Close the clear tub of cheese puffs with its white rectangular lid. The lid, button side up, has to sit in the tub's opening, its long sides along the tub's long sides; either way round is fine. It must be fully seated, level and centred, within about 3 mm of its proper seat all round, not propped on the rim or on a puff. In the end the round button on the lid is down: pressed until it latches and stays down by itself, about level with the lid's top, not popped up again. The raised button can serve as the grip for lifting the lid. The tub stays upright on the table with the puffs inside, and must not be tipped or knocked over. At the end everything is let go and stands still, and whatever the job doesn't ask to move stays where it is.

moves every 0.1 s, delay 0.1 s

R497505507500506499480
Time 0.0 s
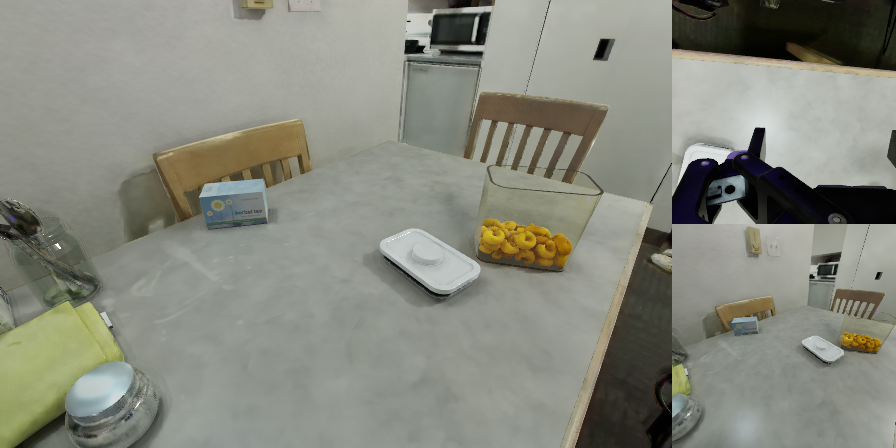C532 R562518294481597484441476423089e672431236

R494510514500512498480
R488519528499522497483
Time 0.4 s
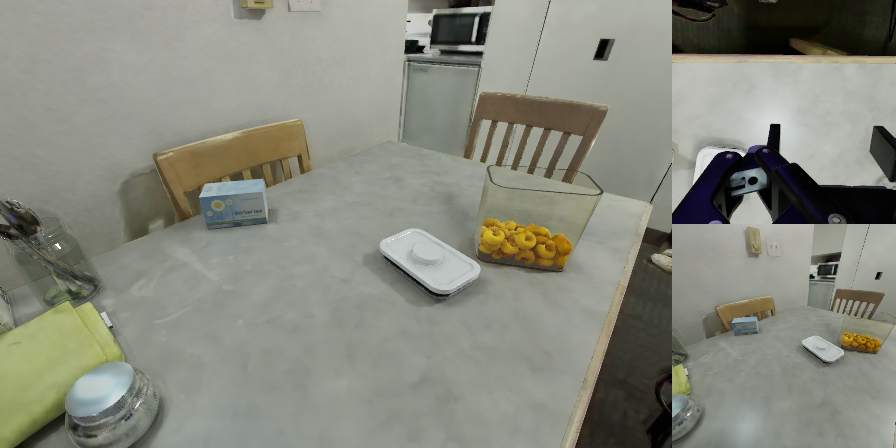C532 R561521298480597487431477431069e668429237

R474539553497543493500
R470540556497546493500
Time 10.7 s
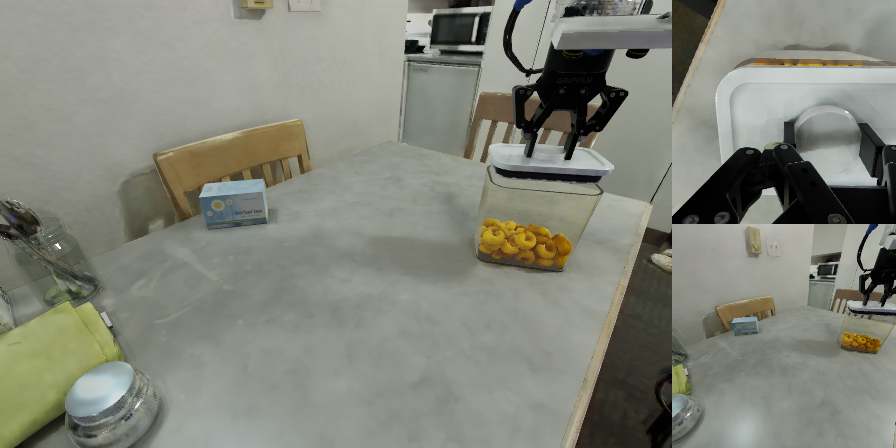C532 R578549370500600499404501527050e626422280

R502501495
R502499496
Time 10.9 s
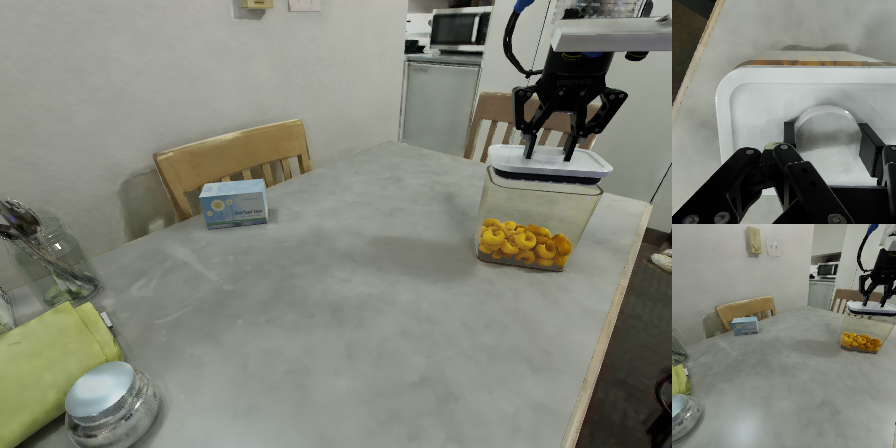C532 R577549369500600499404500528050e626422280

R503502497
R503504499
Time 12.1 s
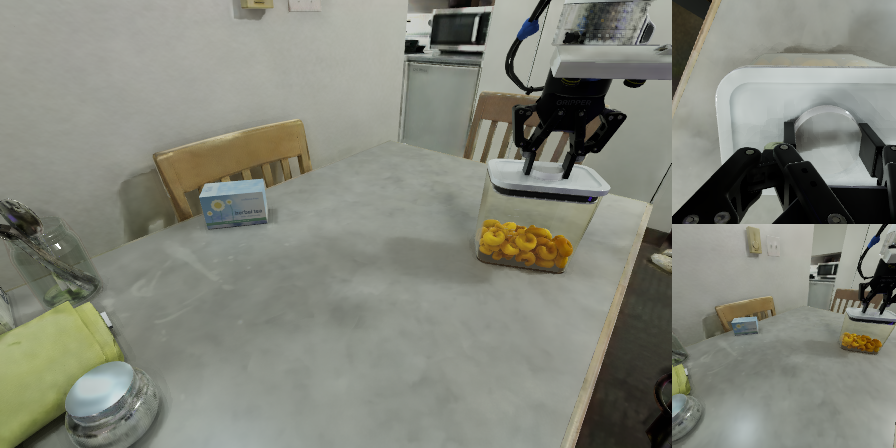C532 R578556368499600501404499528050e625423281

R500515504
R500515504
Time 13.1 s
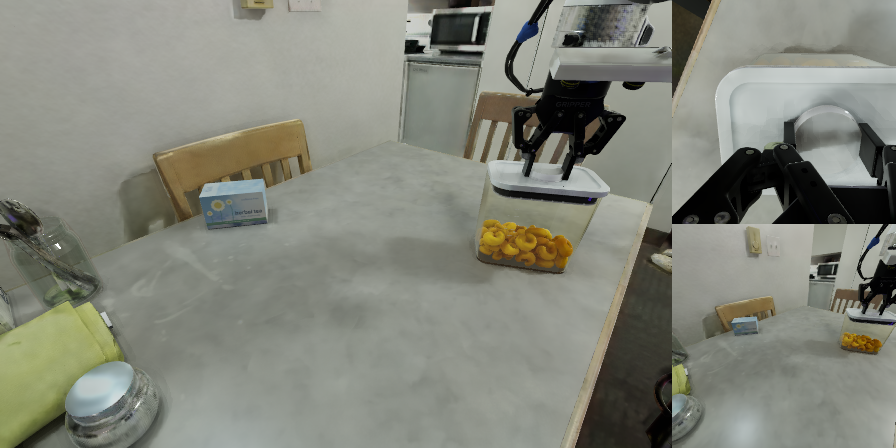C532 R578556368499600501404499528050e625423281

R500495504499500499520
R500488503499499499513
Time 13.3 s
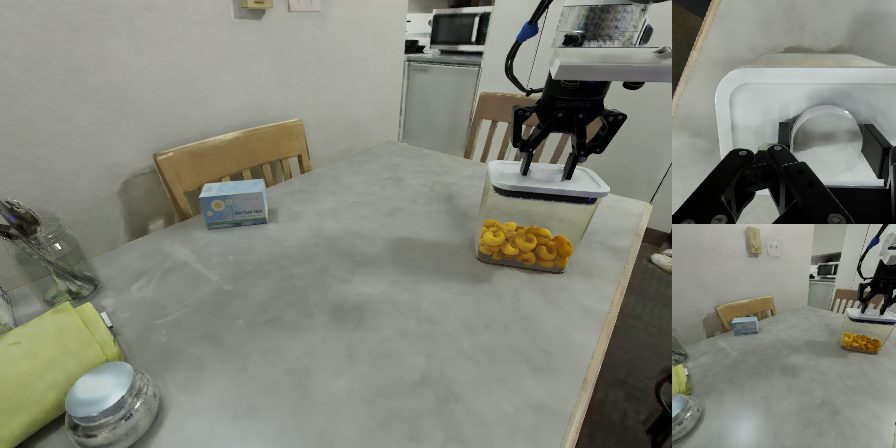C532 R578556368499600501404499528062e625423281

R502483504
R504481503
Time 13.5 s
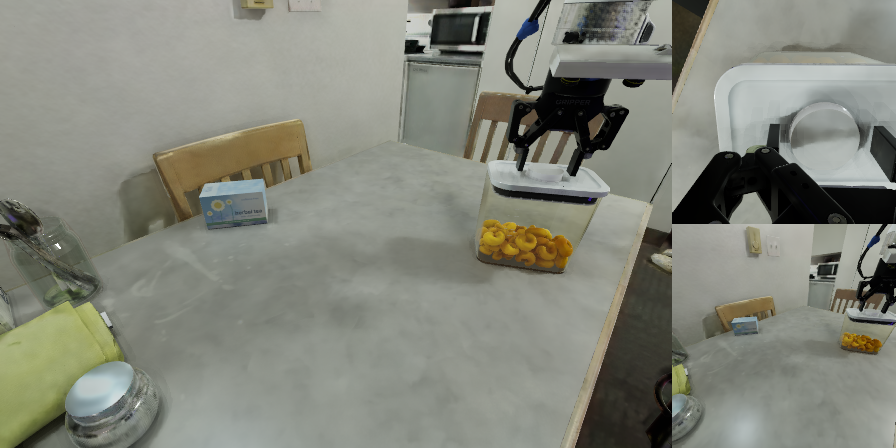C532 R578555368499600502404499528070e625423281

R505483501498499498460
R504486500497499498460
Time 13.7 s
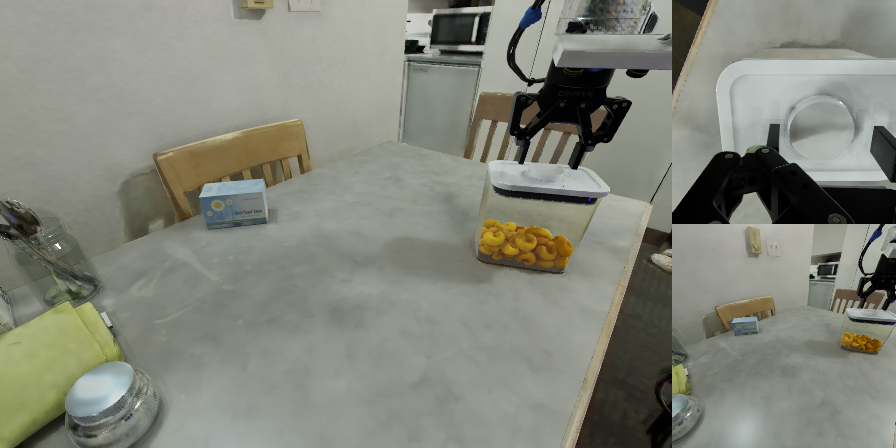C532 R578553369499600502404498529070e626422279

R503493500497499498460
R503499500497499498460
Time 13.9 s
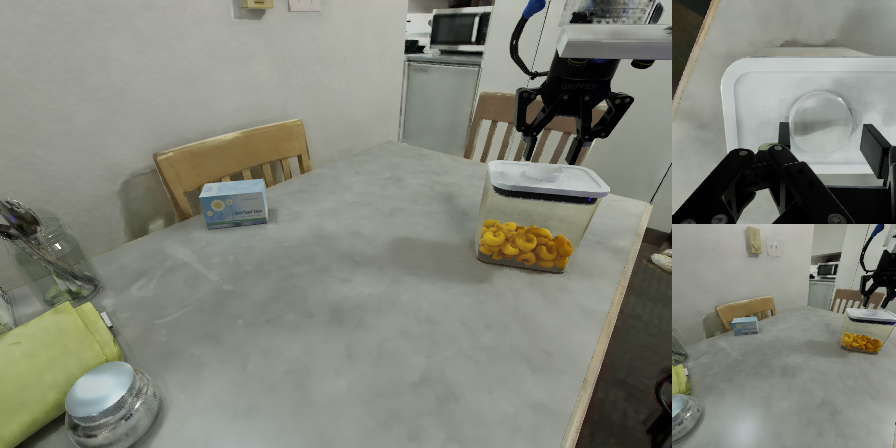C532 R578550369498600502404498529051e627422278

R503506501497499498460
R503511501497499498465
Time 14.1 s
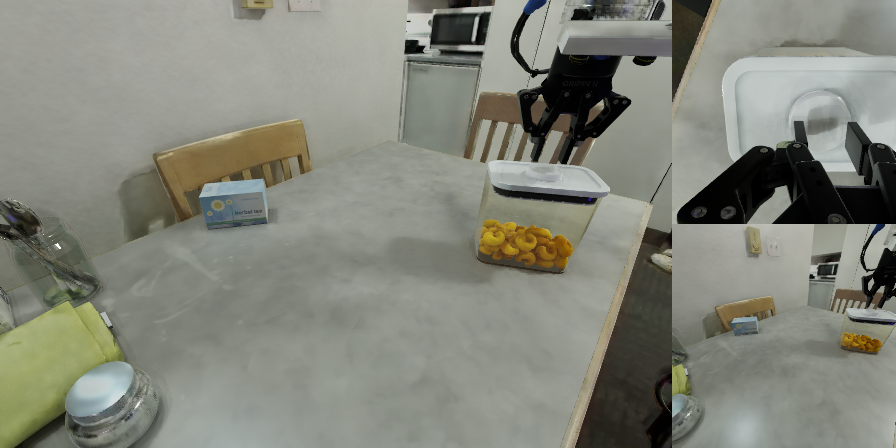C532 R578549369498600502404498529030e627422277

R503516500497499498476
R502520501497499498486
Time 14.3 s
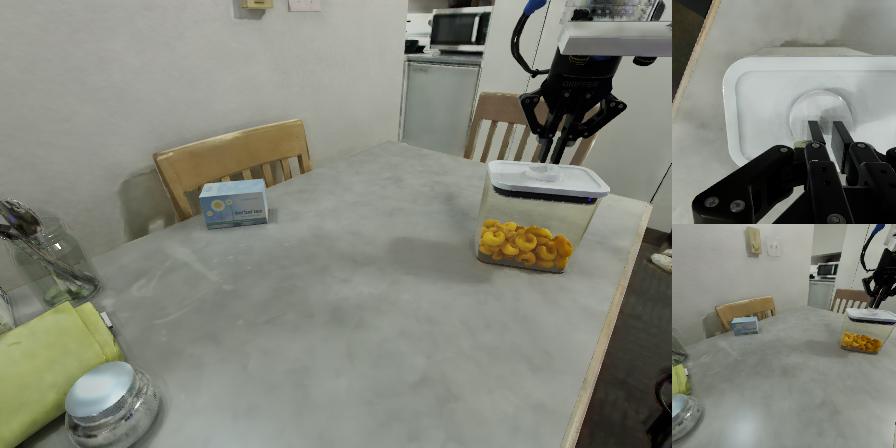C532 R578549369498600502404498529014e627422278

R502522501498499498500
R501523503
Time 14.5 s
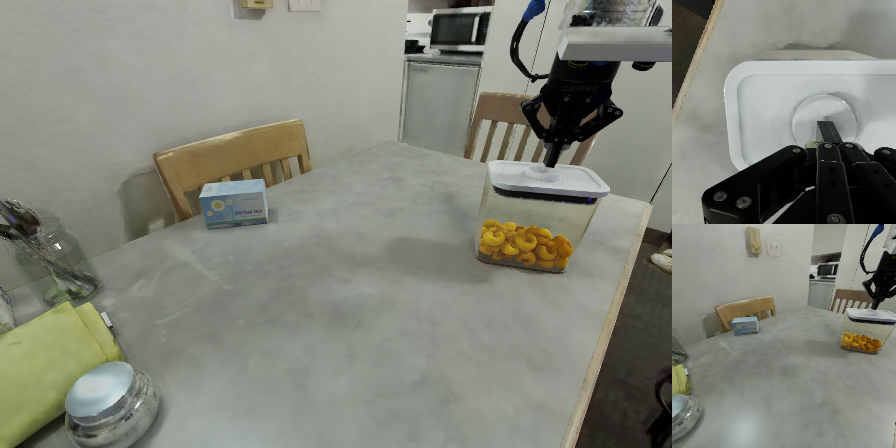C532 R578551368499600501404499529000e626422279

R501523503
R501525503
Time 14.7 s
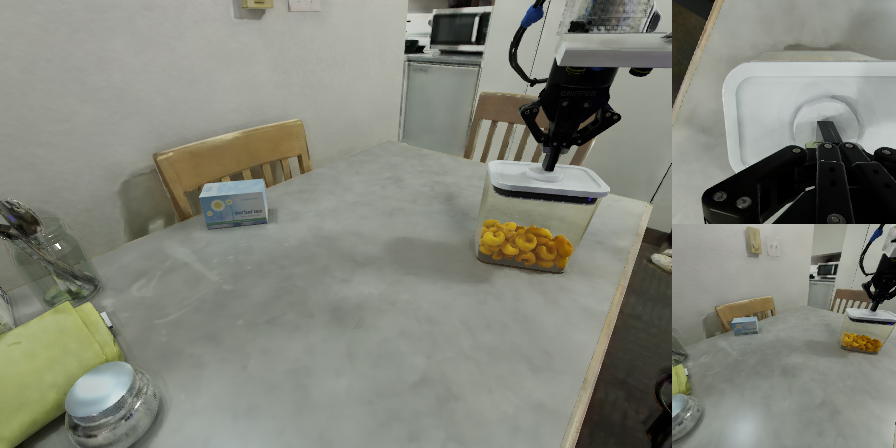C532 R578553368499600501404499529000e626422279

R501527503
R501529503
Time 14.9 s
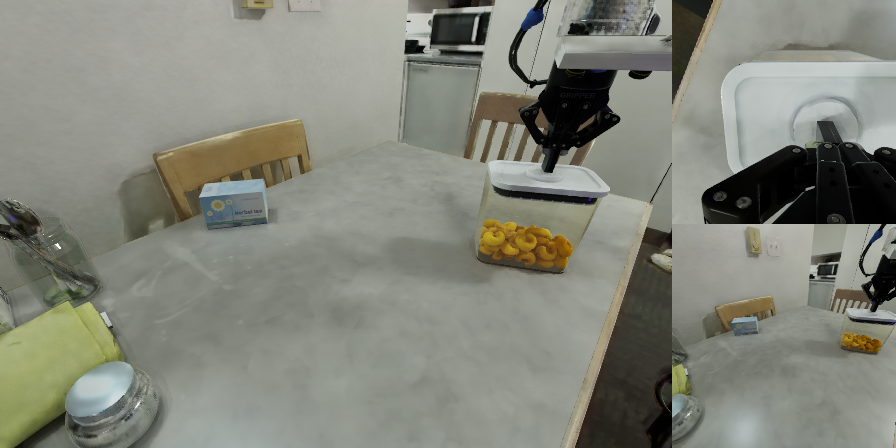C532 R578553368499600502404499529000e626422280

R501529503
R501528503
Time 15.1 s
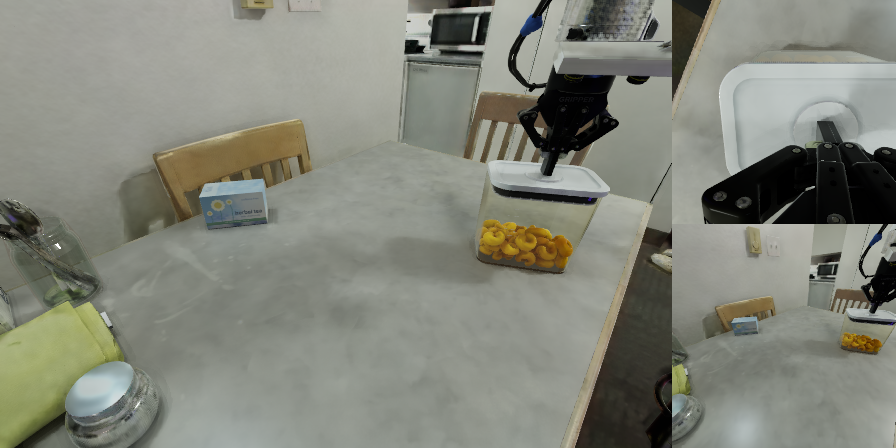C532 R578555368499600502404498529000e625423280

R501527503
R501525502
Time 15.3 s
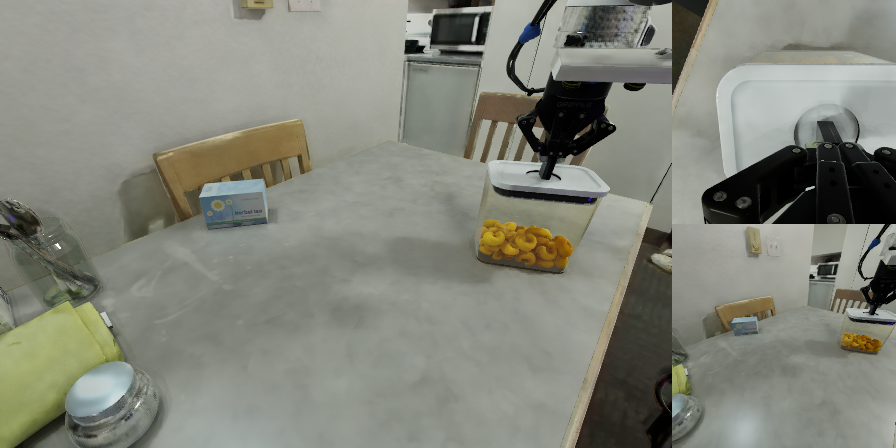C532 R578556368499600502404498529000e625423281

R501526502
R501527502
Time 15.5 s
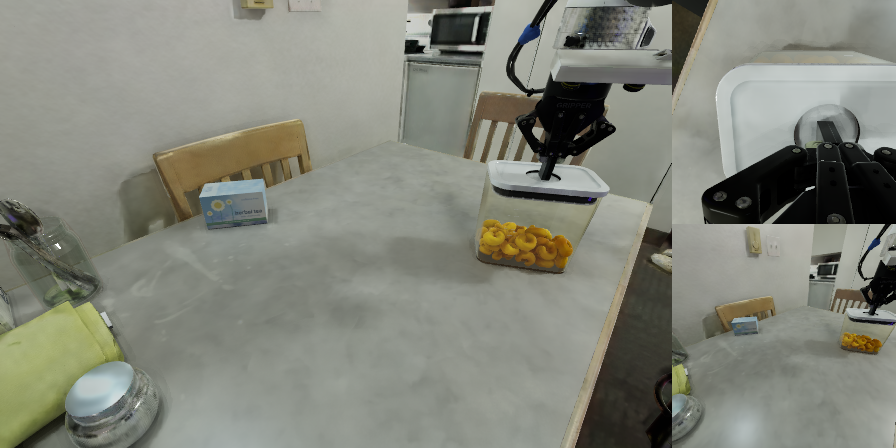C532 R578556368499600502404498529000e625423281

R501527502
R501527502
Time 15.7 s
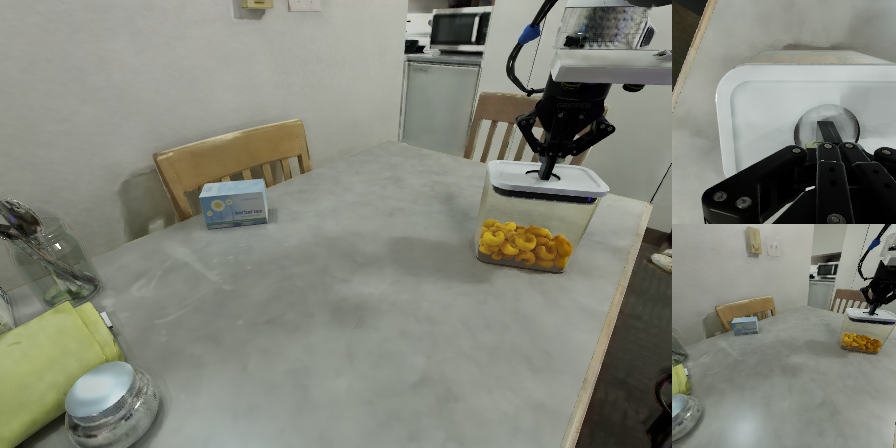C532 R578556368499600502404498529000e625423281

R501527501498499498500
R501527501498499498500
R501527501498499498500
R501527501498499498500
R501527501498499498500
R501527501498499498500
R501531501498499498500
R501534501498499498500
R502537501498499498500
R502540501497499498500
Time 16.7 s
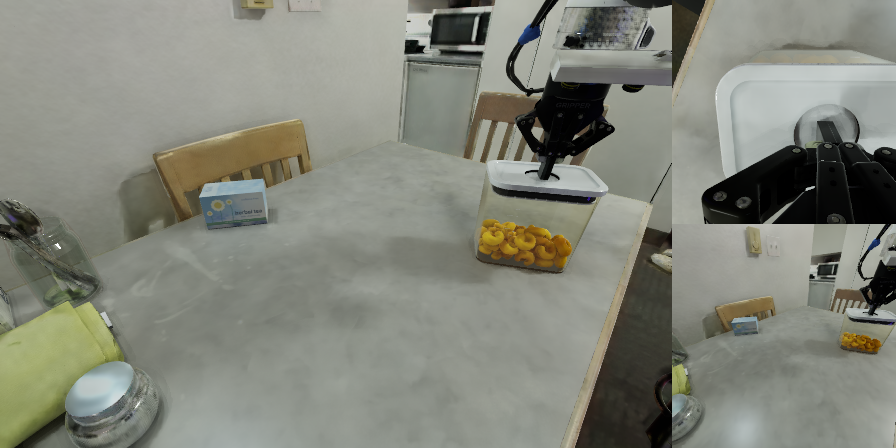C532 R578556369498600503404498529000e625423281

R502543500497499498500
R503546499497499498500
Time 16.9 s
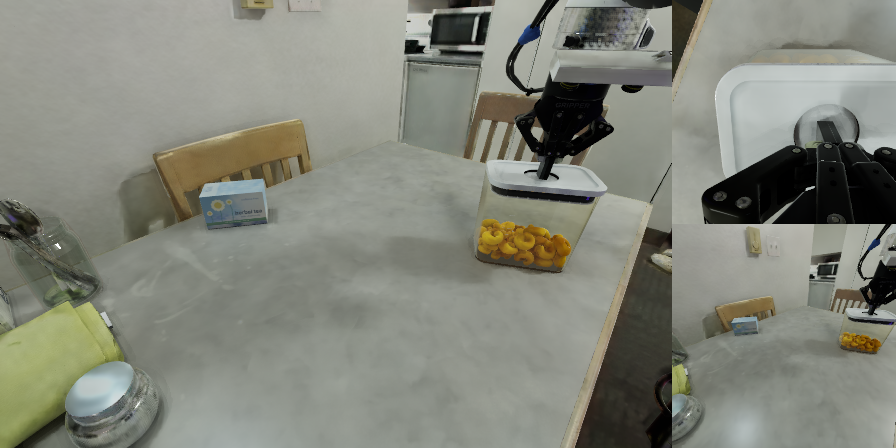C532 R578556369498600503404497529000e625423281

R503546499496499498500
R504546498496499498500
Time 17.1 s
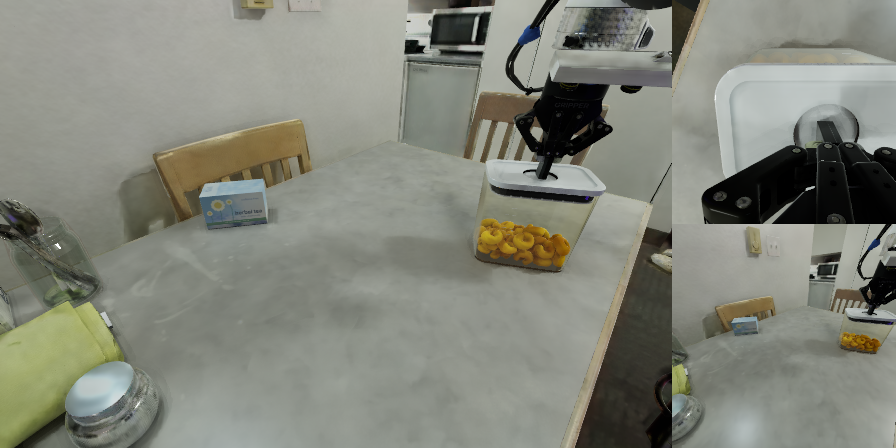C532 R578556370498600504404497529000e625423281

R500500500500500500500
R500500500
